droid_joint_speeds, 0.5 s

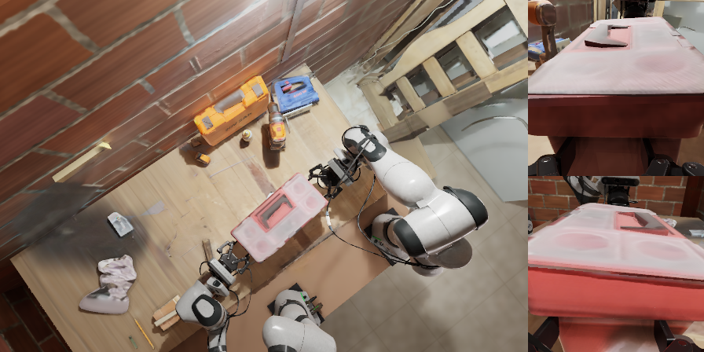R joints 52 16 -60 -151 79 92 -165, 353 -94 128, -4 95 -32, 100 6 5, 90. L joints -57 -59 105 -154 -1 130 116, 349 262 121, 13 -92 -36, -99 -14 2, 66. Camera 449 85 1373, 6 -5 -100, -61 -79 0

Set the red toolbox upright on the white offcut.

[-0.11, -0.09, -0.13, -0.02, -0.17, 0.10, 0.24, 0.00, 0.10, 0.05, -0.02, 0.19, 0.03, -0.24, 0.01, 0.27]
